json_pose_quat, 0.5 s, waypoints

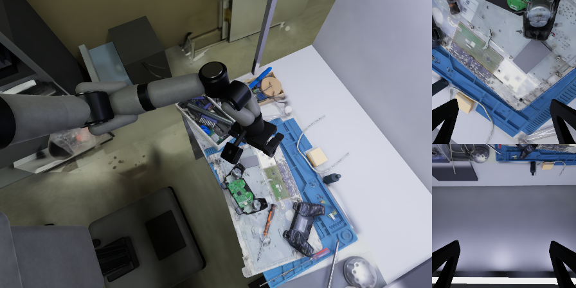R 280 -255 395, 78 0 -62, 1 100 0, 89. L 534 58 128, 15 -36 -92, -38 84 -39, 89. Camera 334 -75 746, 15 30 -94, 89 -45 0
{"right": {"position": [0.280, -0.255, 0.395], "rotation": [0.435, 0.005, 0.900, 0.000], "gripper": 0.089}, "left": {"position": [0.534, 0.058, 0.128], "rotation": [0.037, -0.207, 0.958, -0.193], "gripper": 0.089}}

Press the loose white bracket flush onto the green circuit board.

{"left": {"position": [0.504, -0.032, 0.109], "rotation": [0.062, -0.049, 0.997, -0.018]}}
